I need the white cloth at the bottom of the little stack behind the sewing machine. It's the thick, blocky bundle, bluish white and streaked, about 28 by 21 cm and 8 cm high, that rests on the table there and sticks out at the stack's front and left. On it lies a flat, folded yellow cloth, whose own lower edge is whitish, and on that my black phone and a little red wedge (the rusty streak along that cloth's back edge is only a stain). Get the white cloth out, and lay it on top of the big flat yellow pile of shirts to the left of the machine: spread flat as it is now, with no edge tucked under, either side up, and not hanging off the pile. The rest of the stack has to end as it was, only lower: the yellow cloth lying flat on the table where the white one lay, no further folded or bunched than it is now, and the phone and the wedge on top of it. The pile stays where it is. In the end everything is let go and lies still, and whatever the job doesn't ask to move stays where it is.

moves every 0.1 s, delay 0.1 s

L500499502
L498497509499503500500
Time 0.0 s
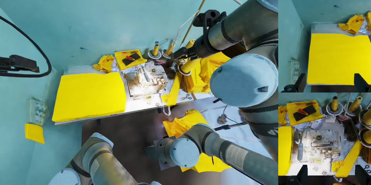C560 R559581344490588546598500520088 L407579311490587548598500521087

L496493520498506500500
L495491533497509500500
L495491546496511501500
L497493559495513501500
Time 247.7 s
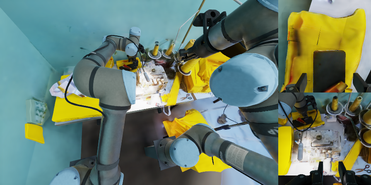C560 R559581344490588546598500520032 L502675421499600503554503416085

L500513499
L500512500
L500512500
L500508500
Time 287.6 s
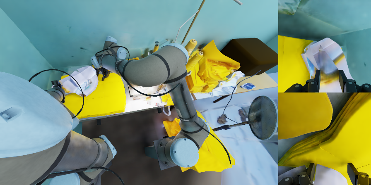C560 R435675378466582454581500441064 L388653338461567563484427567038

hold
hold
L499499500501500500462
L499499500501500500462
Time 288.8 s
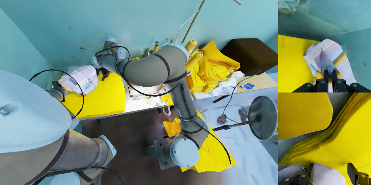C560 R435675378466582454581500441064 L388653339461567564484427566009

hold
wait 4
L498497501493498501490
L496494502485497501490
L495491503481496501490
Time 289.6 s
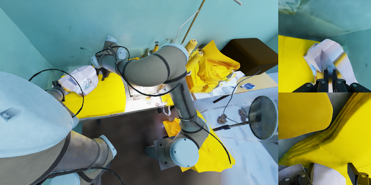C560 R435675378466582454581500441064 L387653339460571557483433572009

R500500499 L495492503482496501490
R503500497 L500495500488497501490
R505499495 L505496497493497500491
R507499494 L509499494497498500491
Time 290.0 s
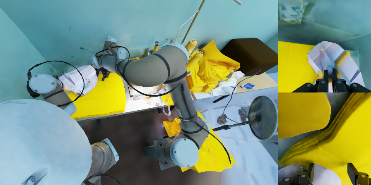C560 R436675377466582453581499441064 L387651339457580542480446582009

R507499494 L509499494497497500491
R508499495 L509500494498498500491
R505499497 L506500496
R505500498 L506500497499499500491
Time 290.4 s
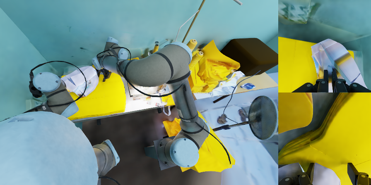C560 R438675375466582453581499441064 L390650337456581539477448582009

R504500497 L506501496
R505500496 L508501496498498500491
R505499497 L507501496
R505500497 L506500496498499500491
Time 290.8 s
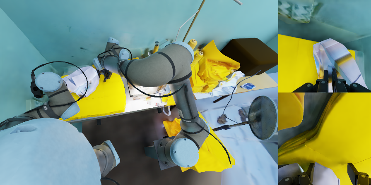C560 R440675374466582453581499441064 L392651336455582536475450583009

R505499498 L505499497
R504500498 L505501496498499500491
R503499498 L505501497
R503500498 L504501497
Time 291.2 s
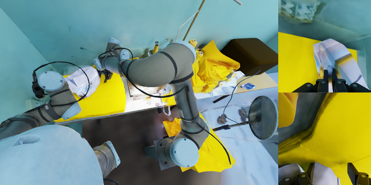C560 R441675373466582453581500441064 L393651335455582534475451584009

R503500498 L504500498500499500491
R503500499 L504501498
R503500499 L504501498499499500491
R503500499 L503500498
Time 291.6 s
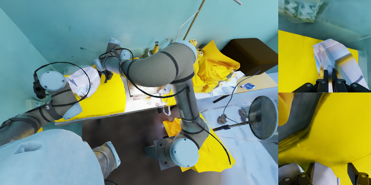C560 R442674372466582453581500441064 L394650334455582534474451583009

R503500499 L503500498
R502500499 L503499498499499500491
R502500499 L503501498
R502500499 L503500498
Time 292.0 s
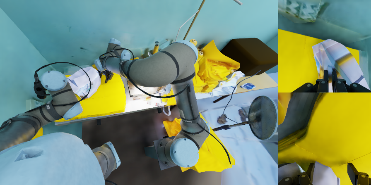C560 R443674372466582453581500441064 L395650333454583532473453584009

R503500499 L503500499
R503500499 L504500498
R503500499 L504501498499499500491
R502500499 L503501498
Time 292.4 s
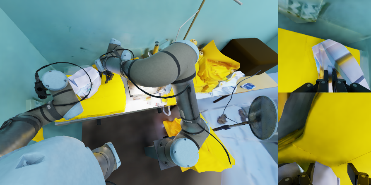C560 R443674371466582453581499441064 L396650333454583532473453584009

L502501499
hold
hold
hold
R503500499 L505501497498499499491
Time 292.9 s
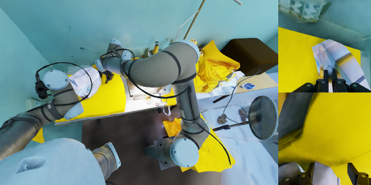C560 R444674371466582454581500441064 L396650333454583531472453584009

R504500498 L508502495496497499491
R504500498 L507500496497497499491
R503500499 L505499497497497499491
R503500499 L505500496497497498491
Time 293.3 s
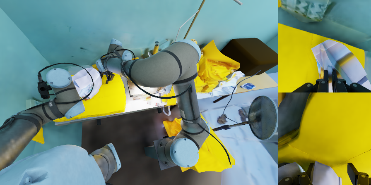C560 R445674371466582454581500441064 L399651331454585527469457585009

R504499498 L507500495496497498491
R503499498 L506500495497497499491
R502500499 L504499498
R502500499 L503499498499498499491
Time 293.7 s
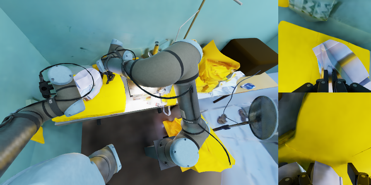C560 R446674370466582454581500441064 L401651329455587521465461585009

R503500498 L504499498498498499491
R503500498 L505500497498498499491
R502500499 L504500498498498499491
R502500499 L503500498
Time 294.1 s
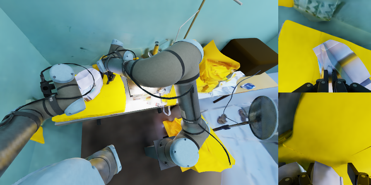C560 R447674369466582454581500441064 L402651329456588518462464585009

R502500499 L503499498499498499491
R502500499 L503499498499499499491
L502500499
L502499499499499500491
